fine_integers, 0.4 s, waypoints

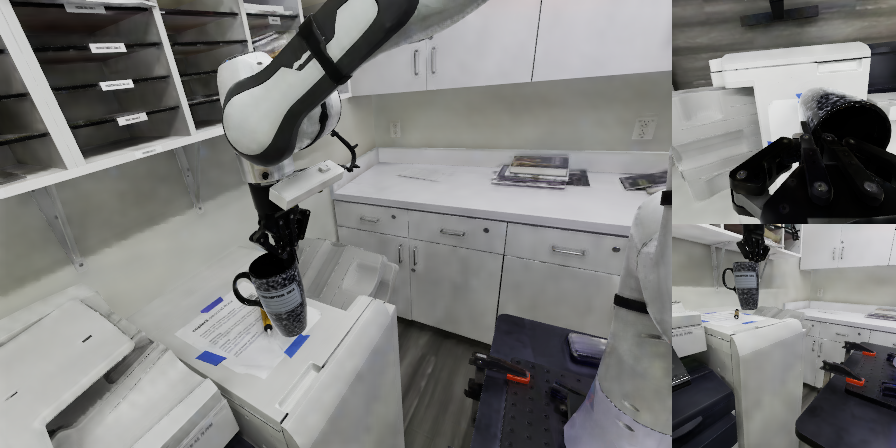R 538 9 192, -2 -1 -100, 17 99 -2, 7. Camera 174 403 518, 48 -75 -45, -87 -48 -12
53759,924,19154,-2623,-31079,260,709

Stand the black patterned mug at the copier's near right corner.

50660,-6232,19295,2270,-31321,7,52
